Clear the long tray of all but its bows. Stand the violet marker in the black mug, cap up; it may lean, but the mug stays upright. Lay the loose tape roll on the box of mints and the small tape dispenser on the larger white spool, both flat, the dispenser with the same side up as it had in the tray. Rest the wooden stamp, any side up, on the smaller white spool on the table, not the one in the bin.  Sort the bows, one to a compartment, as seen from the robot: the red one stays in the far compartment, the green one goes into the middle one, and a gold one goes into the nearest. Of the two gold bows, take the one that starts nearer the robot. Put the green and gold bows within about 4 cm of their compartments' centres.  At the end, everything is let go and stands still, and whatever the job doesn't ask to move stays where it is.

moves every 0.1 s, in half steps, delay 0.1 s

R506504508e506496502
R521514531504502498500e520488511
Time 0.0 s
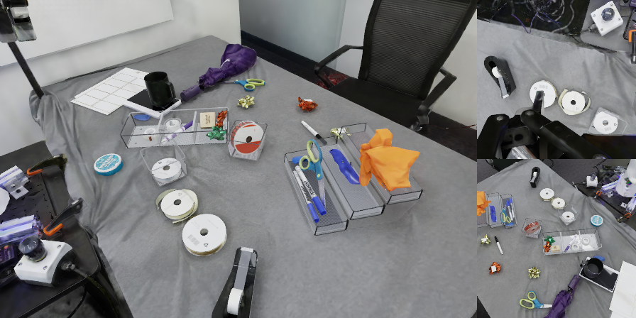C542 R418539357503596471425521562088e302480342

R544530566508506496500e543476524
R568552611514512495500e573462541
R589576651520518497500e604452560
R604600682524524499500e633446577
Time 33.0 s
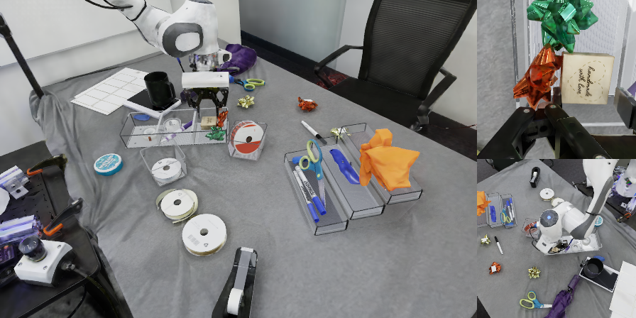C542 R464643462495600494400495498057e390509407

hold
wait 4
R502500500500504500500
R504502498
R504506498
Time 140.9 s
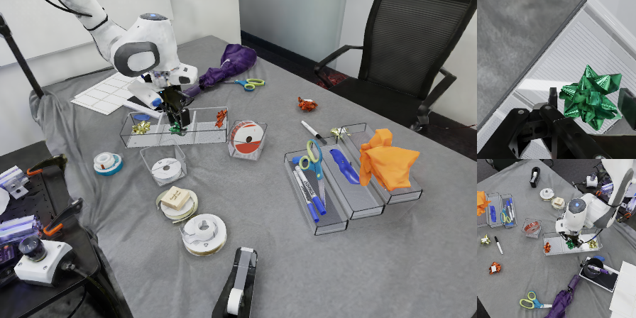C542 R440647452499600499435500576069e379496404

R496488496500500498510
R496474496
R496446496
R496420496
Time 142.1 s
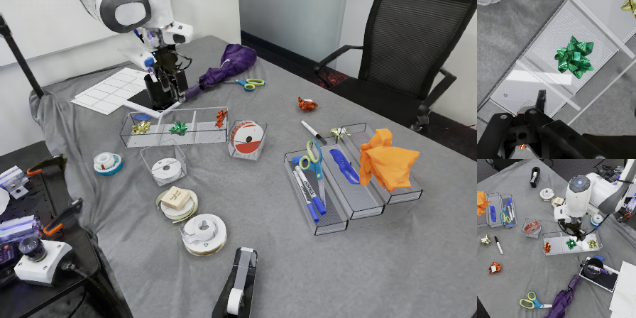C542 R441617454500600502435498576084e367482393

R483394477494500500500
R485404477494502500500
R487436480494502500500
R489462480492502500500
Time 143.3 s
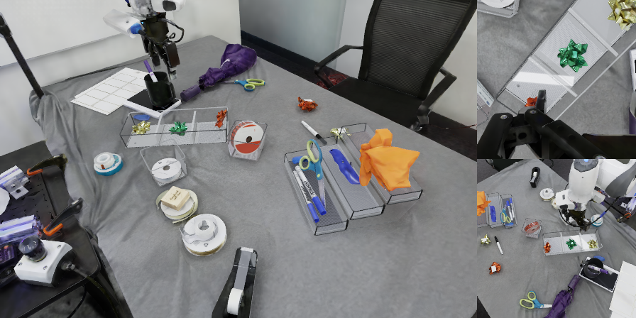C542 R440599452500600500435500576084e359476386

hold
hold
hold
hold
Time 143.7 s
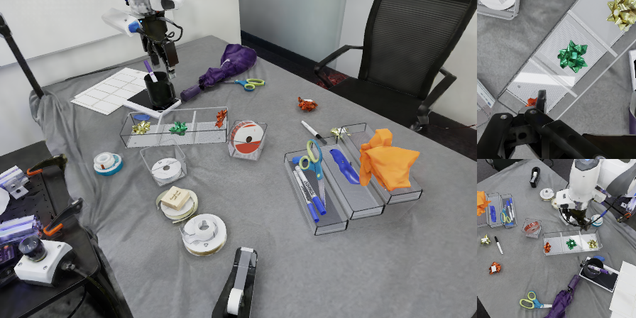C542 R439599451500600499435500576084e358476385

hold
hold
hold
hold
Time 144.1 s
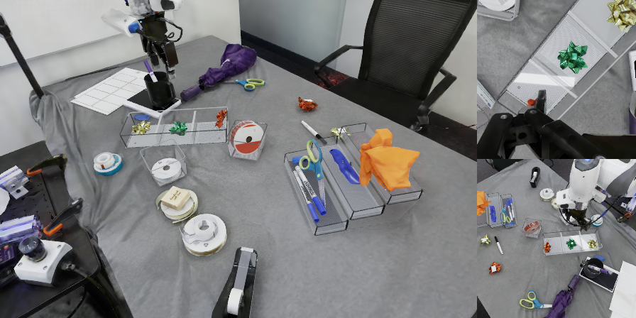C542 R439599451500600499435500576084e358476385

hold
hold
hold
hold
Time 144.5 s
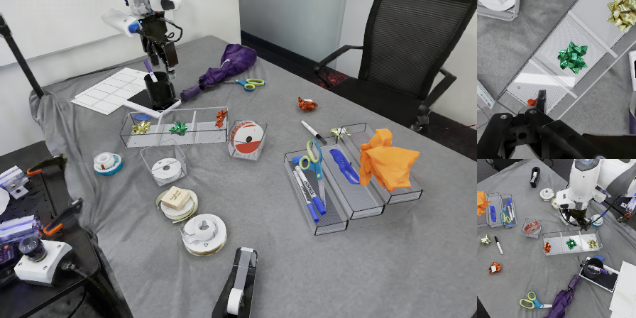C542 R439599451500600499435500576084e358476385

hold
hold
hold
hold
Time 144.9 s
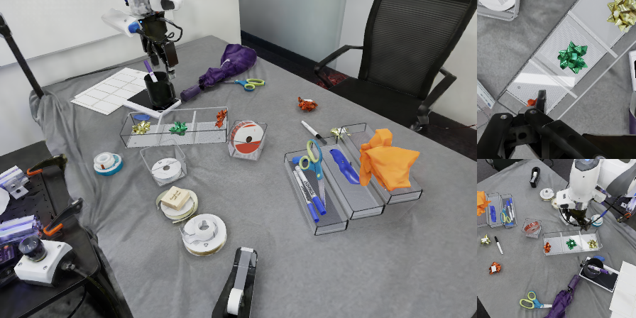C542 R439599451500600499435500576084e358476385

done
